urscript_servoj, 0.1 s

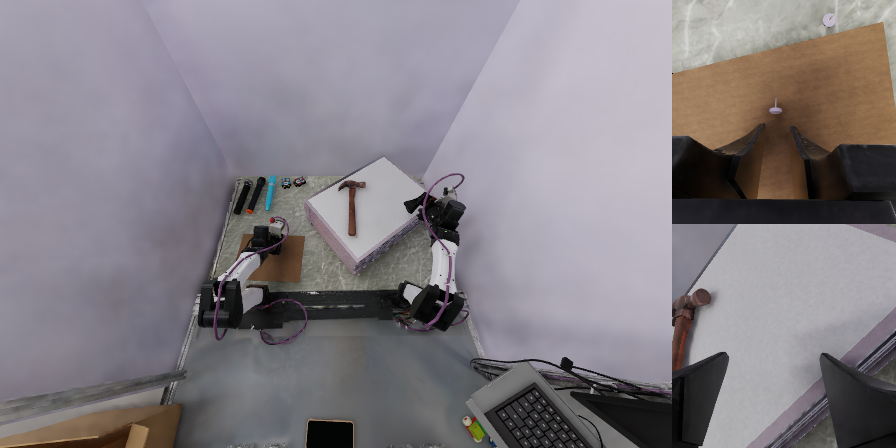R joints -24 62 51 -12 -31 21, 341 -351 252, 93 15 -33, -4 -85 -52, 87. L joints -3 65 24 -9 9 11, 261 267 31, 62 -21 -75, -31 -95 1, 23. Camera -170 18 977, 51 -3 -86, -2 -100 3
servoj([-0.4254, 1.0853, 0.8950, -0.2136, -0.5451, 0.3648]) # right
rq_move(0) # right
servoj([-0.0591, 1.1372, 0.4145, -0.1569, 0.1617, 0.1913]) # left
rq_move(188) # left

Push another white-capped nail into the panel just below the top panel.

servoj([-0.0558, 1.1365, 0.3880, -0.0536, 0.1805, 0.1913]) # left
rq_move(190) # left
